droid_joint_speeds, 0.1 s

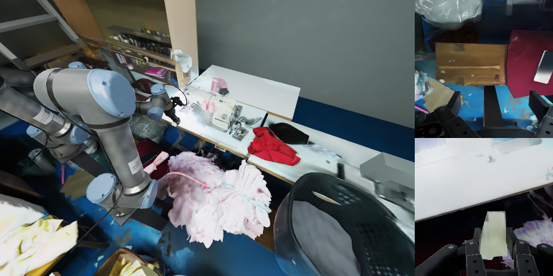R joints -60 -108 -118 -34 82 39, 553 -162 104, 21 -3 -98, -17 -99 0, 36. L joints -59 -78 -139 -54 90 25, 345 347 141, 0 0 -100, 9 -100 0, 87. Camera 66 -757 855, 52 34 -79, 56 -83 1

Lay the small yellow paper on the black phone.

[0.50, -0.59, -0.07, 0.55, -0.04, 0.51, 1.00, 0.00, 0.00, 0.00, 0.00, 0.00, 0.00, 0.00]
